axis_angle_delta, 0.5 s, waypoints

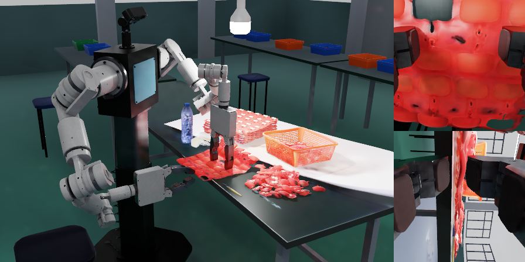R 326 -36 8, 63 78 0, 0 0 100, 30. L 423 106 24, -2 0 -100, 78 -62 -2, 102. Camera 946 -1677 865, -32 88 -34, 94 34 0

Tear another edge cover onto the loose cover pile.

right position: 2.5 2.6 0.4; rotation: 1.00 0.01 -0.06 0.6; gripper: 4.1
left position: 0.0 0.0 0.0
